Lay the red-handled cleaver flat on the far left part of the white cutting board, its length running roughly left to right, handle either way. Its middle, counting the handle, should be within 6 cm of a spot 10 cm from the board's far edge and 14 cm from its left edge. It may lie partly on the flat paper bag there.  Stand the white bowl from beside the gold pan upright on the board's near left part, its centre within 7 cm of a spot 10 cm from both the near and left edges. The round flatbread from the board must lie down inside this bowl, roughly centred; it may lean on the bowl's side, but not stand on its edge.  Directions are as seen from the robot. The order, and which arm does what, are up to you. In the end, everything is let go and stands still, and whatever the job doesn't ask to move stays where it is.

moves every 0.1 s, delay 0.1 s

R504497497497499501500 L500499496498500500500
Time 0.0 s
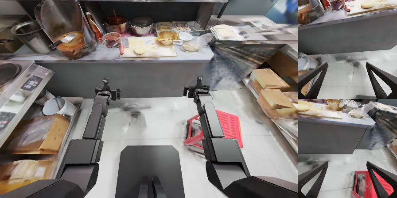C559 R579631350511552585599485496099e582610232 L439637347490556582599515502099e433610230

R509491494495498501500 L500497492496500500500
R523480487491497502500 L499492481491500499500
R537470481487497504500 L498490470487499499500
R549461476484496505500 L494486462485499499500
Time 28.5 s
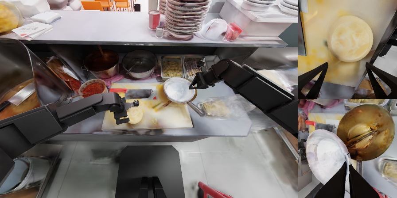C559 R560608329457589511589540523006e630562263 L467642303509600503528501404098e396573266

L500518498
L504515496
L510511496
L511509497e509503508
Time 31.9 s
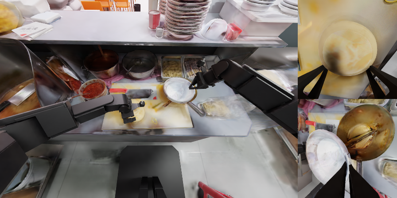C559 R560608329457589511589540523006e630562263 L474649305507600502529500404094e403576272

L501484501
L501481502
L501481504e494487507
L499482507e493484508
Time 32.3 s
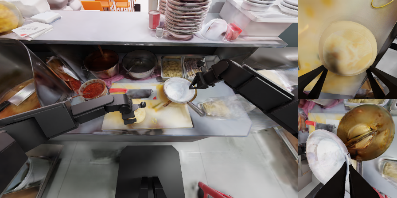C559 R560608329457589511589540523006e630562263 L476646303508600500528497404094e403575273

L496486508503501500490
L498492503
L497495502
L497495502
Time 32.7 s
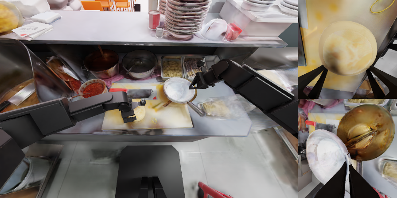C559 R560608329457589511589540523006e630562263 L476643304508600501528499404094e402573274

L497495503
L498496503
L500496503
L500497502
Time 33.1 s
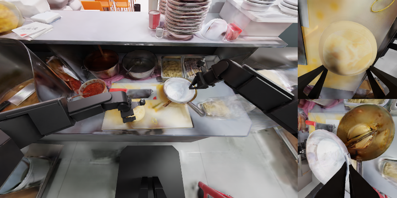C559 R560608329457589511589540523006e630562263 L475642304508600502528499404094e401572274

L500498501
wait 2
R494500499 L494497501
R488501497 L489494500
R469502492500497500494 L475487501
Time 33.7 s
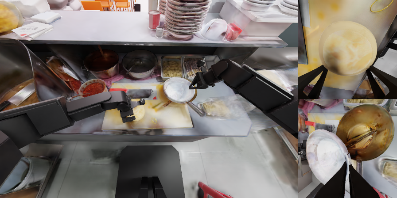C559 R559608329457590512589540521006e629563264 L474641304508600502528499404093e400571274

R455503488500495500494 L466481501
R440503484501493502494 L454475504
R435501485502493502495 L449472505
R434502485501493501494e465514529 L446474504e467460479
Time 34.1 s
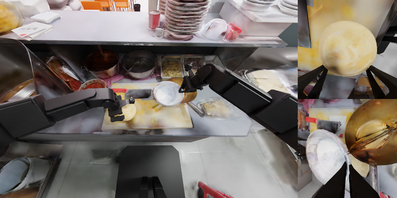C559 R543612324457590509589540524006e621569270 L459635303508600500527498404093e390561268

R434504486501493501494e461513530 L445476504
R439511489502493501494 L444482502
R441519489501493501494 L444487500
R446529491500495499494 L451490503
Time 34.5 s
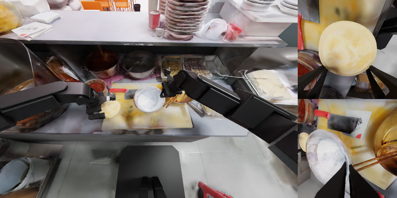C559 R517615319455589507585541533006e605577279 L439626302510600501526498403093e378547260

R449536493499496499494 L455492508501497502490
R451538493498496499494 L470495507501498502490
R452541490497496498494 L479497506501497502490
R458536492497497498494 L489498506
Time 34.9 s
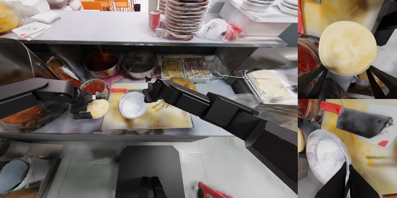C559 R495626316454588505582541539006e587583284 L426624302509600500527498404093e374540254

R465530494498498498494 L492499506
R475524498e471512496 L495499506
R480520499e476510495 L496499505
R483516497 L496499505
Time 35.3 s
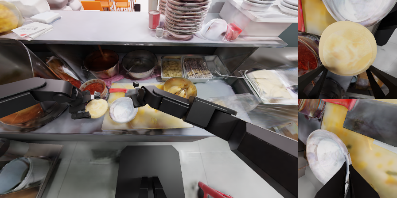C559 R481635315455589504581540542006e573588285 L424623302509600500527498404093e374539253

R486513499 L496499505
R492511500 L496500504
R496511499 L497500502
R501511499
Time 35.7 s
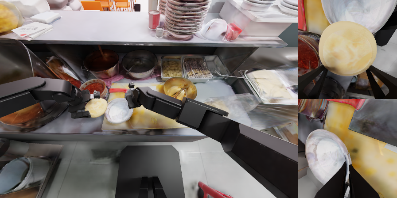C559 R475637315454589503581541542006e567589284 L423623304508600501528499404093e374539253

R503511498
R505510498499501498529
R505510498499501498529
R505510498498500498522
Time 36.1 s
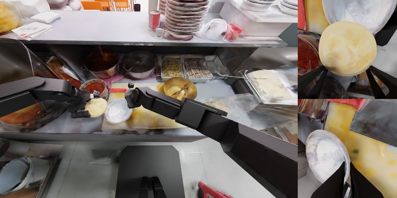C559 R474637315453588503581541542021e567589284 L423623304508600501528499404093e373539253

R504510497498500498505
R504507498
R501503498
hold
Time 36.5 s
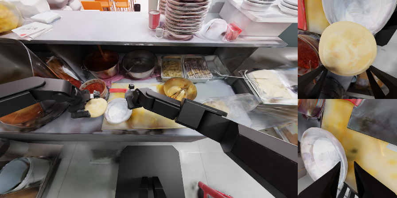C559 R475639314455589502582540541034e567590284 L423623304508600501528499404093e373539253

hold
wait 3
R504493500
R506487500
R513471500 L503500500
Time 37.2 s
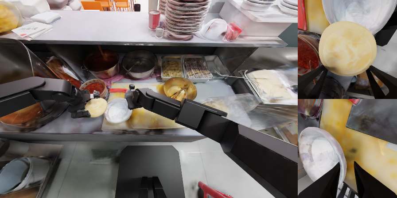C559 R476639313456590501582540540034e569589284 L423623304508600501528499404093e374539253

R522457500 L507500500
R540451502504502502500 L517500500
R550451500505504502500 L526500499
R559456493504504502500 L543501498500503497490
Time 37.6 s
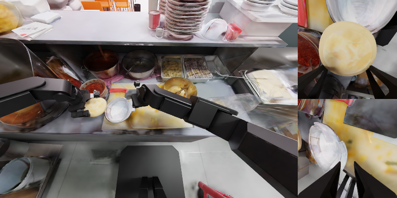C559 R487628311457590501584540537034e578587284 L423623305505600502531501405093e374540254

R559458491503504503500 L553501497499504496490
R557459490503505503500 L557504494498504496490
R556463488502505502500 L557507494498503497490
R540473487501502502500 L547513492498503498490
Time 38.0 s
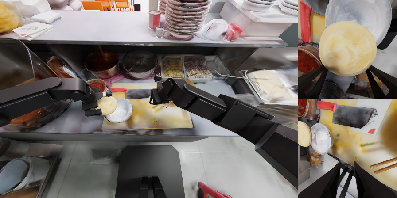C559 R511615310457590507587539531034e599581280 L438623307506600504531502405093e378546260

R526481491 L538519490498504498490
R511489494 L522519488498503499490
R503493495e507490503 L515516487496502499490
R501496497e505491504 L507510489497501500490
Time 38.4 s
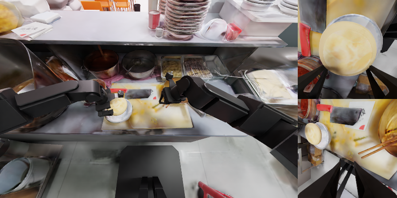C559 R520610306455589507587541528034e609578275 L450627307508600504529502404093e383553266

R503494500 L506508492
R501491503503500500500 L505507491
R501491503503500500500 L505507490
R501494502 L505507491
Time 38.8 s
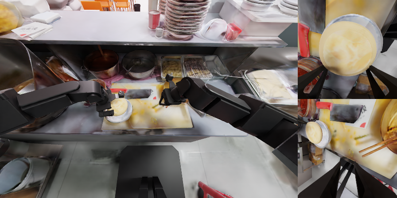C559 R520610306456590507587540529034e609577276 L450627307508600505529502404093e384554266

R501497502 L505507490497501500490
L504505492
L503502496
L502501498
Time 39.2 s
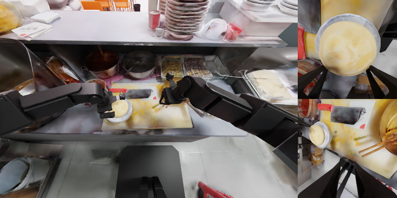C559 R521609307456589508587540529034e610576276 L451629305508600503528500404093e384555266

hold
hold
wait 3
L500504499
L499509498
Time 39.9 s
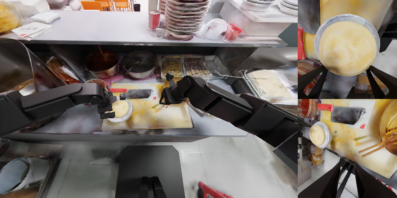C559 R521609307456589508587540529034e610576276 L452629305508600502528500404093e384555266

L498515498
L497517499
L497513500
L497508501
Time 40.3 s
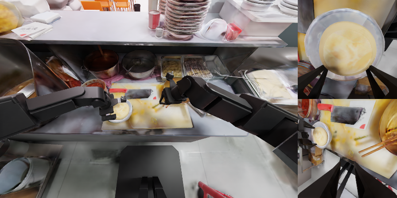C559 R521609307456590508587540529034e610576276 L452634304508600502528500404093e385557266

L497503502
L498501502
L498501501501500500514
L498501501500500500508
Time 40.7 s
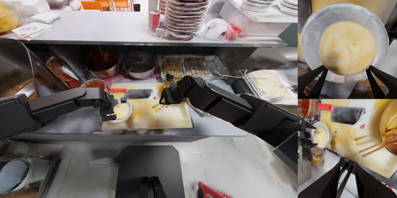C559 R521609307456590508587540529034e610576276 L452636304508600502528500404093e386558266

L498500500500500501507
hold
hold
hold
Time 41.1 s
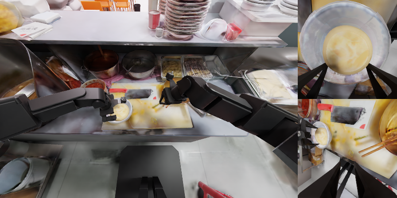C559 R521609307456590508587540529034e610576276 L451636304508600502528500404099e386558266

hold
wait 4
L500496500
L500492500
L501488500
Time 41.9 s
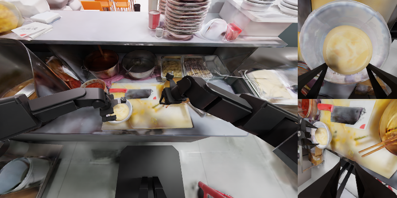C559 R521609307456590508587540529034e610576276 L451636304507600502528500404099e386558266

L503487500
L503489502
L501491504
L500493504
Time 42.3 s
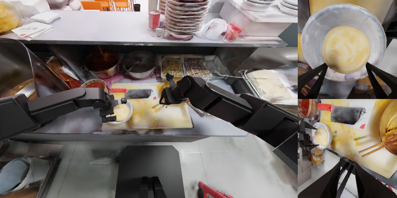C559 R521609307456590508587540529034e610576276 L452635303507600501527499404099e385557266

L500493505
L500493505
L500495503
L500497502
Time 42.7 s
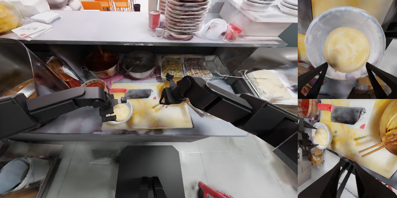C559 R521609307456590508587540529034e610576276 L452634303508600502527499404099e385557266

L500498502
L500498502
L500498502
hold
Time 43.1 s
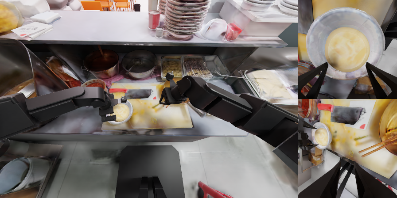C559 R521609307456590508587540529034e610576276 L452633303508600502527499404099e385557266

hold
hold
hold
hold
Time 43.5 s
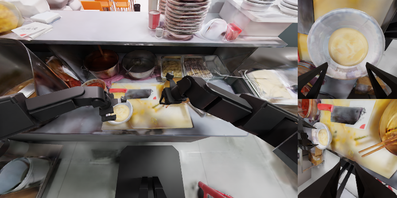C559 R521609307456590508587540529034e610576276 L452633304508600502527500404099e385556266

L500496500
L500493500
L499483500
L498476500
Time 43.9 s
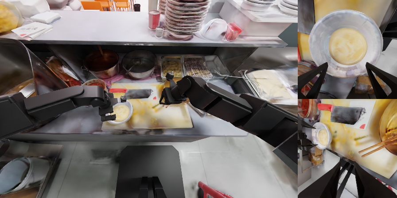C559 R521609307456590508587540529034e610576276 L452631303508600501527499404099e384555265

L486470496
L476468491
L465471487
L465474488
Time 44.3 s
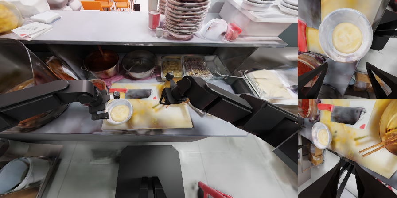C559 R521609307456590508587540529034e610576276 L445620301508600501528499404099e379547261

L475482490
L483488494
L495494497
L500498499
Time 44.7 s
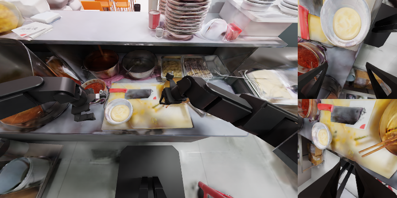C559 R521609307456590508587540529034e610576276 L435613298507600502528500404099e373538253

hold
hold
hold
hold
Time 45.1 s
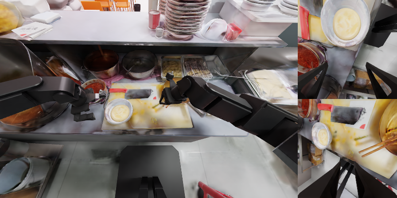C559 R521609307456590508587540529034e610576276 L435613298507600502528500404099e373538253

hold
hold
hold
hold
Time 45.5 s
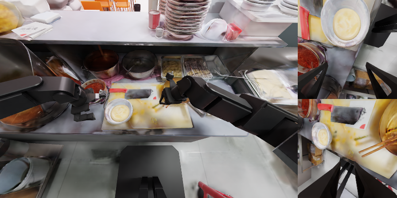C559 R521609307456590508587540529034e610576276 L435613298508600502528500404099e373538253

hold
hold
hold
hold
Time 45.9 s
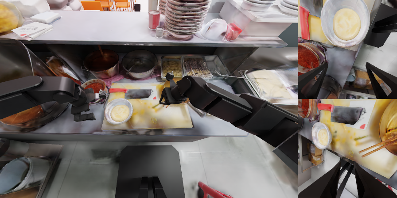C559 R521609307456590508587540529034e610576276 L435613298508600502528500404099e373538253

done
